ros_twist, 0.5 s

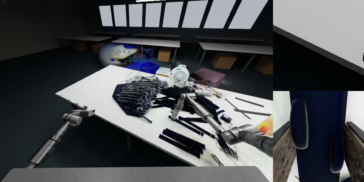R 648 -381 12, 1 0 -100, 75 -66 0, 35. L 670 444 108, 75 -1 -67, -1 -100 0, 78. Base. Camera 79 -2 801, 79 -1 -61, -1 -100 0

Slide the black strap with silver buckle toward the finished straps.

right_twist: {linear: {x: -0.028, y: 0.018, z: 0.015}, angular: {x: 0.01, y: 0.00, z: 0.00}}
right_gripper: {position: 0.020}
left_twist: {linear: {x: 0.000, y: 0.000, z: 0.000}, angular: {x: 0.00, y: 0.00, z: 0.00}}
left_gripper: {position: 0.078}
cmd_vel: {linear: {x: 0.000, y: 0.000}, angular: {z: 0.000}}
